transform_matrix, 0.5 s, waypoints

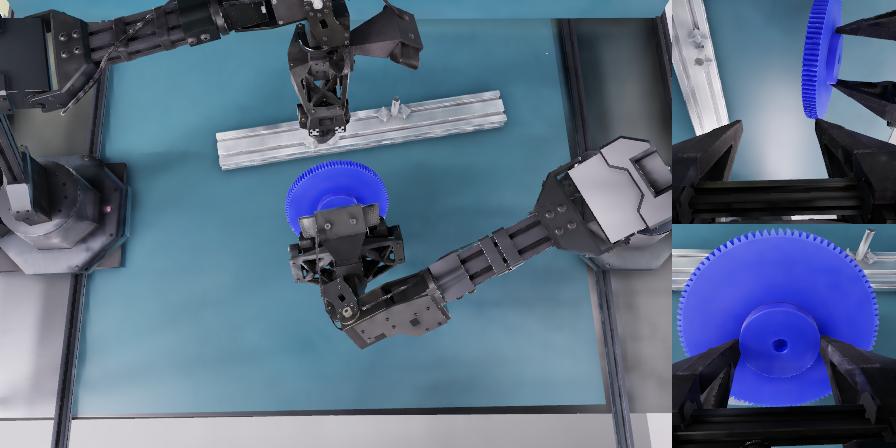R -41 7 137, 82 10 -57, 17 -98 7, 60. L 59 32 242, -23 -1 -97, -96 -13 23, 54. Camera -296 15 954, 28 0 -96, 0 -100 0
right matrix: 0.554 0.170 0.815 -0.041 0.151 -0.983 0.103 0.007 0.819 0.066 -0.570 0.137; gripper: 0.060
left matrix: 0.134 -0.964 -0.230 0.059 -0.991 -0.135 -0.015 0.032 -0.017 0.230 -0.973 0.242; gripper: 0.054

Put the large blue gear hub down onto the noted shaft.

right matrix: 0.374 0.144 0.916 -0.027 0.083 -0.989 0.121 0.015 0.924 0.031 -0.382 0.144; gripper: 0.020
left matrix: 0.129 -0.952 -0.277 0.039 -0.992 -0.129 -0.018 0.025 -0.018 0.277 -0.961 0.240; gripper: 0.055
